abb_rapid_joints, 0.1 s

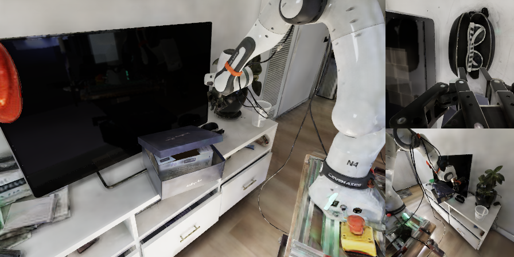R joints -26 30 -2 -119 -7 168 -93, 582 -306 199, 23 -18 -95, -92 28 -28, 22. Camera 138 690 752, 43 -73 -53, -86 -51 2
MoveAbsJ [-25.8,30.0,-2.0,-119.2,-6.6,168.4,-93.3], vmax, fine, tool0;
g_MoveTo 22.0;

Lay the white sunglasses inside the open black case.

MoveAbsJ [-24.8,28.9,-2.9,-120.0,-6.7,166.6,-92.0], vmax, fine, tool0;
g_MoveTo 21.7;
